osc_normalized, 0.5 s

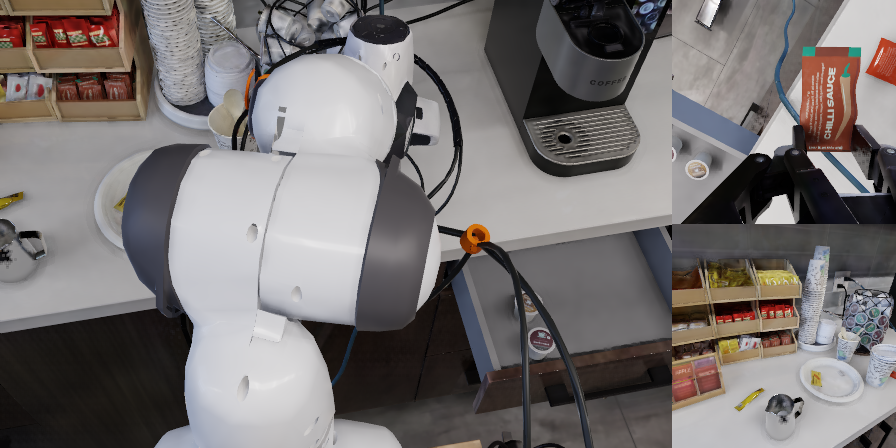R 446 -173 154, -2 0 -100, 83 55 -2, 39. Camera -212 -27 1107, 55 -8 -83, -14 -99 0

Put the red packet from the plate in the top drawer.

[-0.054, -0.425, -0.168, -0.002, 0.003, 0.066, 0.99]
